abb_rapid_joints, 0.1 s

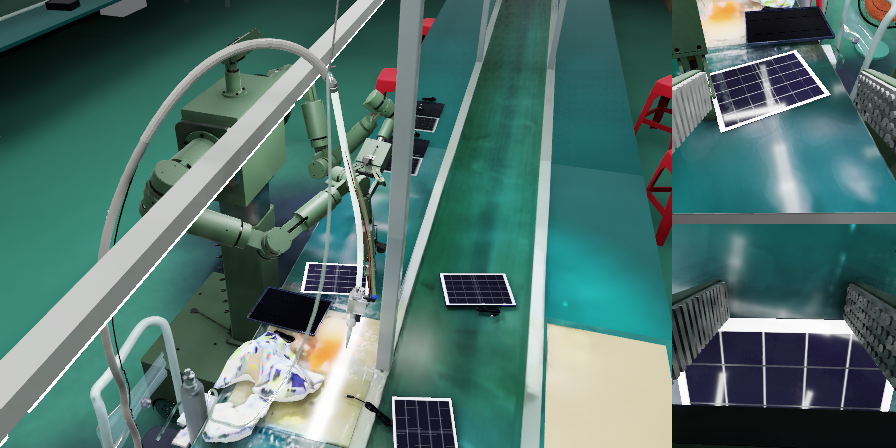R joints 151 -114 27 54 40 -97 -129, 448 -39 7, 12 3 -99, 26 -97 0, 69. L joints -108 -104 90 -123 -63 124 46, 331 128 187, -13 -86 -49, -99 14 0, 83. Camera 865 -1539 1277, -28 78 -56, 94 34 0
T_ROB_R: MoveAbsJ [151.3,-114.0,26.6,54.1,40.0,-97.2,-129.3], vmax, fine, tool0;
T_ROB_R: g_MoveTo 69.0;
T_ROB_L: MoveAbsJ [-108.4,-104.3,90.5,-123.2,-62.9,124.4,46.4], vmax, fine, tool0;
T_ROB_L: g_MoveTo 83.3;

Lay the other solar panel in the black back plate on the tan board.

T_ROB_R: MoveAbsJ [147.5,-113.3,28.5,59.8,36.0,-100.9,-128.2], vmax, fine, tool0;
T_ROB_R: g_MoveTo 69.9;
T_ROB_L: g_MoveTo 85.2;
